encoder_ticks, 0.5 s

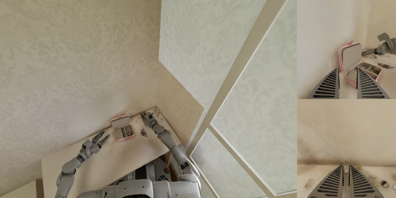R joints -57 -22 -26 -96 27 -37 -3, 699 -53 17, 81 36 -47, 41 -91 0, 15. L joints 110 38 -23 -118 -35 7 -35, 481 254 112, 79 -56 -24, -57 -82 0, 46. Camera -80 -51 1214, 63 -4 -78, -8 -100 -1
1403,1796,1756,950,2354,1632,2016,15,3299,2476,1792,710,1648,2124,1653,46

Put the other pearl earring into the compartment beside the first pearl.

1404,1797,1755,955,2353,1637,2018,9,3299,2476,1792,710,1648,2124,1653,48
